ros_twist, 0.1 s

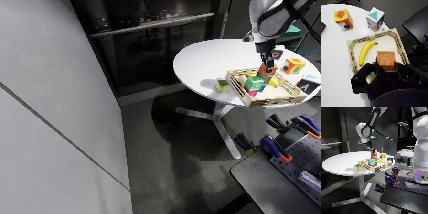R 469 -207 146, -29 -37 -88, -78 63 0, 48. Camera 139 544 543, 65 -24 -72, -43 -90 -8

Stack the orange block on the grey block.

twist: {linear: {x: 0.000, y: 0.000, z: 0.000}, angular: {x: 0.00, y: 0.00, z: 0.00}}
gripper: {position: 0.009}
